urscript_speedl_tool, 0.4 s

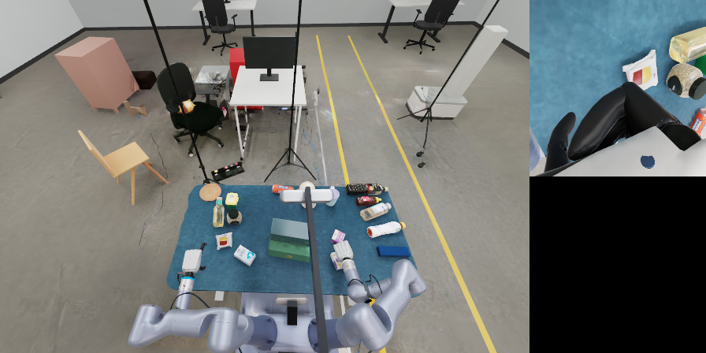R 383 1199 421, 6 100 2, -24 0 97, 100, tips -25 72 137, -35 160 139, -32 79 89, -45 82 71, -59 81 57. L -339 1118 396, 30 85 44, 4 -47 88, 100, tips -1 72 139, 12 159 143, 18 81 91, 33 83 75, 50 82 65. Camera 1285, -2 77 63, 100 3 0

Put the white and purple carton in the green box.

speedl(in_tool([0.005, -0.025, 0.050, -0.34, 0.00, 0.01]), a=5) # right
rq_move(0) # right
set_thumb([0.000, 0.000, 0.000]) # right
set_index([0.000, 0.000, 0.000]) # right
set_middle([0.000, 0.000, 0.000]) # right
set_ring([0.000, 0.000, 0.000]) # right
set_little([0.000, 0.000, 0.000]) # right
speedl(in_tool([0.000, 0.000, 0.000, 0.00, 0.00, 0.00]), a=5) # left
rq_move(0) # left
set_thumb([0.000, 0.000, 0.000]) # left
set_index([0.000, 0.000, 0.000]) # left
set_middle([0.000, 0.000, 0.000]) # left
set_ring([0.000, 0.000, 0.000]) # left
set_little([0.000, 0.000, 0.000]) # left
